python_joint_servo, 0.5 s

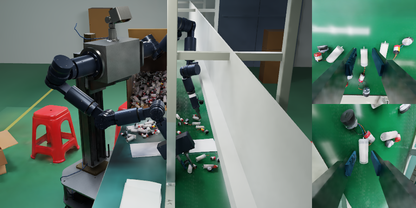R joints 144 -107 67 49 11 -74 96, 608 -186 25, 42 26 -87, 81 33 49, 31. L joints -45 101 -123 111 -110 -36 53, 402 328 63, 29 18 -94, 56 -83 1, 31. Camera 1254 -1414 842, -53 78 -34, 83 56 0
right.servo_j([2.510, -1.861, 1.169, 0.860, 0.190, -1.296, 1.668])
right.gripper.move(0.031)
left.servo_j([-0.778, 1.762, -2.149, 1.940, -1.914, -0.626, 0.933])
left.gripper.move(0.031)

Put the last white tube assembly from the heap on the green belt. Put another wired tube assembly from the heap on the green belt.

right.servo_j([2.512, -1.860, 1.171, 0.887, 0.190, -1.324, 1.670])
right.gripper.move(0.030)
left.servo_j([-0.845, 1.737, -2.178, 1.978, -1.970, -0.647, 0.980])
left.gripper.move(0.029)
